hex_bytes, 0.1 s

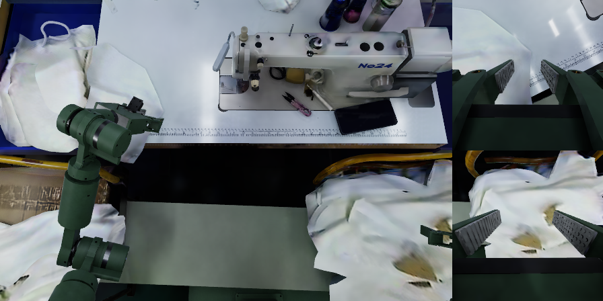R 567 868 25, 0 96 28, 100 0 -2, 85. L -212 847 335, 19 91 37, 90 0 -44, 50. Camera 1182, 0 96 27, 100 0 0

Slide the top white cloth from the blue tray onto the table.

8008008008008008000007FF7FB81080080080066D
